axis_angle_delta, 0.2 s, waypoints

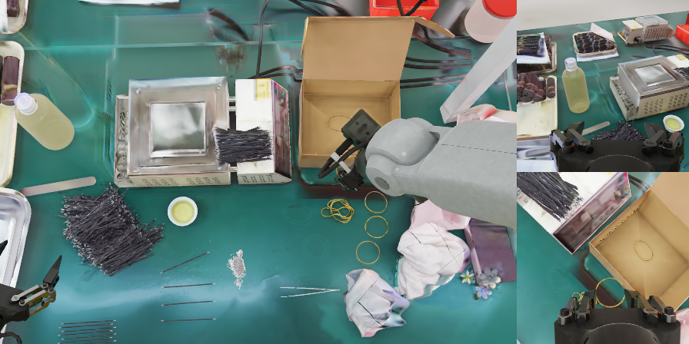R 443 -191 121, 19 10 -98, 71 -71 6, 43. L 300 322 215, 78 -24 -57, -29 -96 -1, 89. Camera 171 -24 1212, 24 -1 -97, -3 -100 0

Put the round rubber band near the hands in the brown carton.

right position: 3.4 -1.6 0.7; rotation: -0.09 -0.99 0.05 1.5; gripper: 3.3
